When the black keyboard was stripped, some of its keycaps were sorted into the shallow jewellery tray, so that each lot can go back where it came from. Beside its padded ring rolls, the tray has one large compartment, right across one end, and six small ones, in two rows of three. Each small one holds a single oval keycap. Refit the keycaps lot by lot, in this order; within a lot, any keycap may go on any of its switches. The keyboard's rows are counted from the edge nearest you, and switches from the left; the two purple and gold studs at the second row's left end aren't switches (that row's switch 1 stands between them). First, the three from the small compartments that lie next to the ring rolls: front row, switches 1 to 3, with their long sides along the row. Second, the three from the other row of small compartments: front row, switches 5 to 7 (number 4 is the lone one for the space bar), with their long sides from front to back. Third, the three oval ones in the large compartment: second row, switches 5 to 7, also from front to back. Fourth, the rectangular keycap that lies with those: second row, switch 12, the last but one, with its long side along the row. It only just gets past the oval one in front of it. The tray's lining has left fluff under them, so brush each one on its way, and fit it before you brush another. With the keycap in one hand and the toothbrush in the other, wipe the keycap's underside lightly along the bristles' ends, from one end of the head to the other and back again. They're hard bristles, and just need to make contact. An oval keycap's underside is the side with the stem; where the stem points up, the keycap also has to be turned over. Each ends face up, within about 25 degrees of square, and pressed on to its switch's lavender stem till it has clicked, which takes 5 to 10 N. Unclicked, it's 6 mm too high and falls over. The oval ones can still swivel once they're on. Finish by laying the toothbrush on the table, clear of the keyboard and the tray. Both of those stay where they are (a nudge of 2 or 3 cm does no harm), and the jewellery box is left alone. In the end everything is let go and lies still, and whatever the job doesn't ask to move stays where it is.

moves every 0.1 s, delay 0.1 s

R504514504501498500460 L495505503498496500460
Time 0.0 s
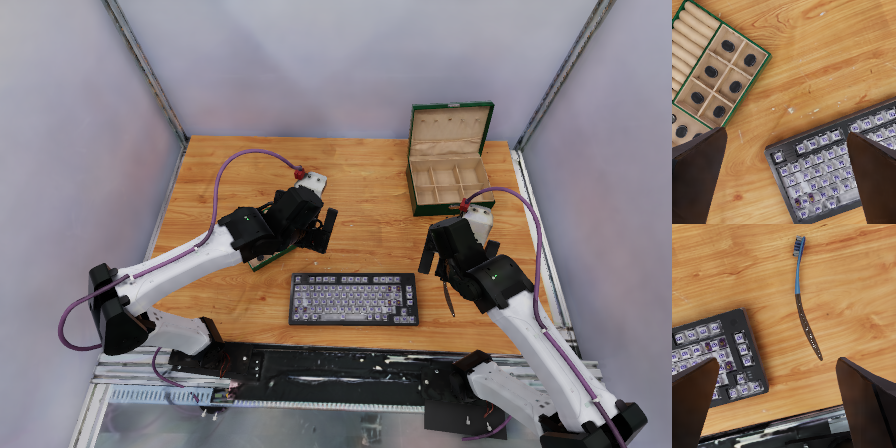C559 R561688335517575563596501472086 L483689361526570566592503462087

R508527509502496500460 L490510507495492499460
R512539513503493499465 L485515510493488499460
R507528514504493500491 L486515510493489499478
R503524520507490500495 L485517509492488499483
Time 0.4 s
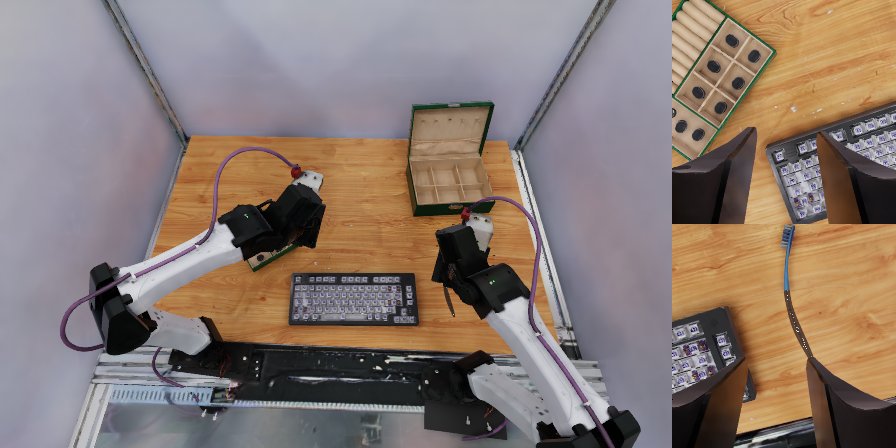C559 R566698335518577561596499472042 L481691362522572565594501467039

R502523524509489501500 L486517508492488499493
R505532524509488500500 L483518510491486498500
R504523521508490500500 L486515508493488499500
R502521523510489500500 L486516508492488499500
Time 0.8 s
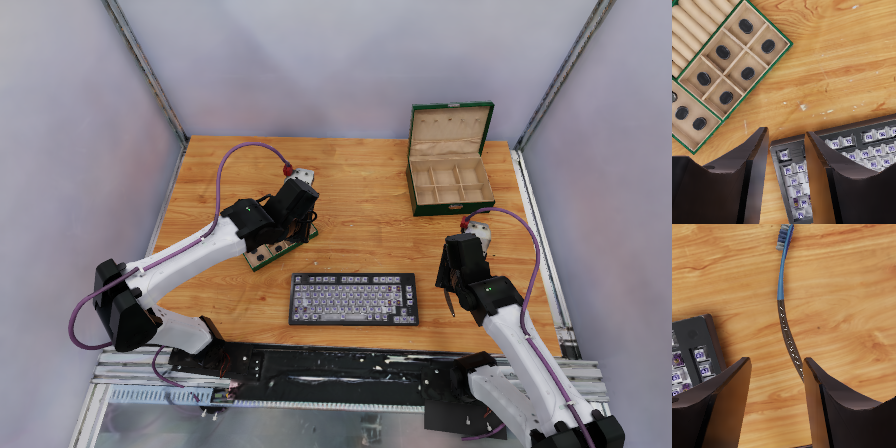C559 R569709337515577562597499478040 L477695365515577562597499478027

R501521526511489500500 L485517508492487498500
R504530525510489500500 L482519511491485498500
R504535522509491500500 L478521513490483498500
R501534522509492500500 L477524513488481498500
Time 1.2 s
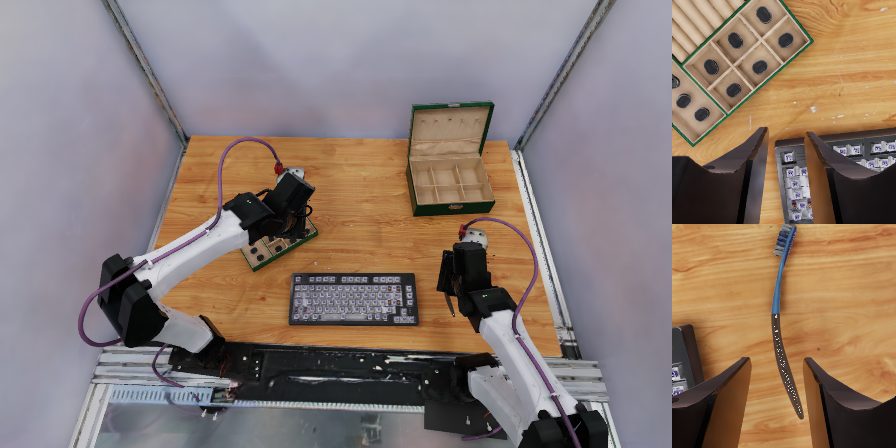C559 R571720340510575566599500484040 L472700368509581558599496490027

R497523520509493500500 L482519509490485498500
R497507519510494500500 L481520510489484498500
R497492519511496500500 L481519511489482497500
R498487517510497500500 L477522515488479497500
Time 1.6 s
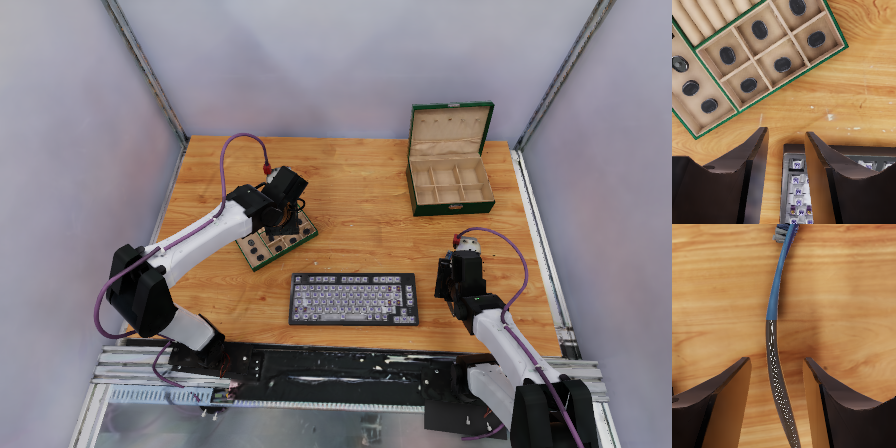C559 R572731342507575566599500489040 L466707371501587550600496506027

R498490512507498500500 L475523517488477497500
R499493509505498500500 L477520518488477496500
R499494508505498500500 L478517519489477496500
R499494507504499500500 L479517519489478496500
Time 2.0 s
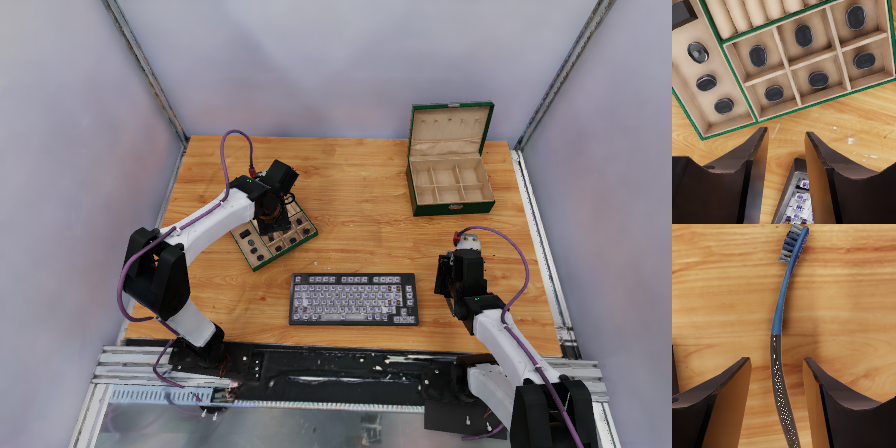C559 R572729344506572569599501490040 L458716375492593536596498528027

R500496504503499500500 L481516516490480496500
R500499501 L484514512492484497500
L490511508494488497500
R500502499 L494509507497491498500
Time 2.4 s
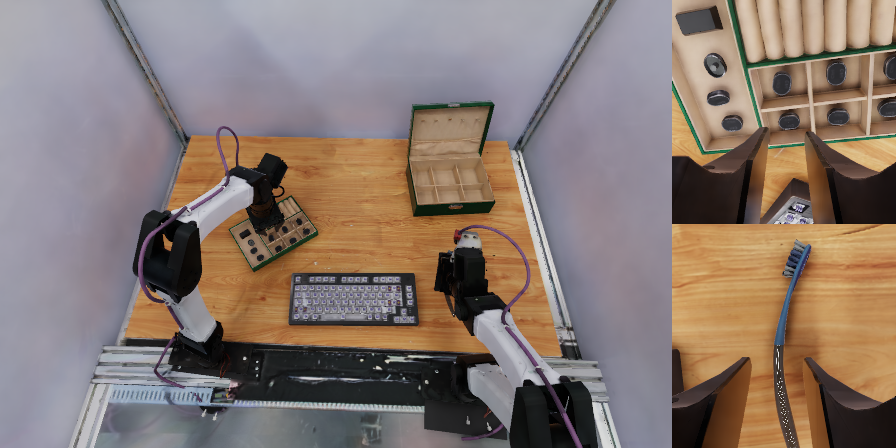C559 R571727346505569572600502491040 L452723379488596524589500545027

R500503498 L496507506498493498500
R500502498 L496506507499494499500
R500502498 L496506507499495499500
R500502499 L496507508500495499500
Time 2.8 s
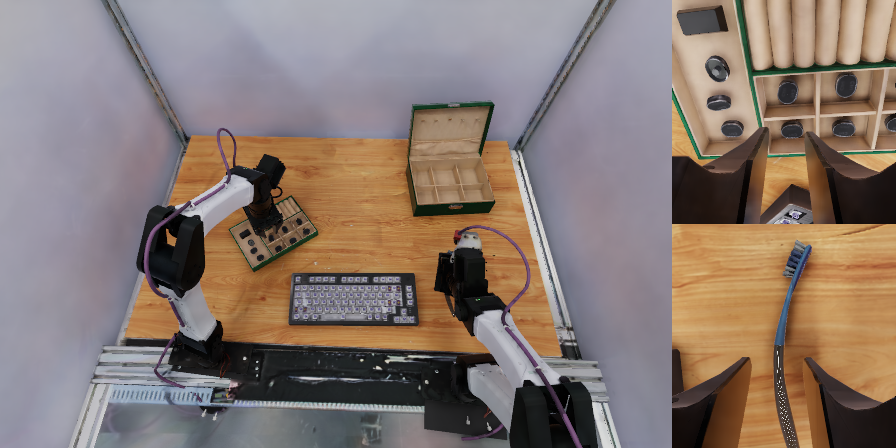C559 R571728346505569572600502491040 L450726379487597520587501550027

L496507508500495499500
L496508508500495498500
L496506507500496499500
L497504506500497499500
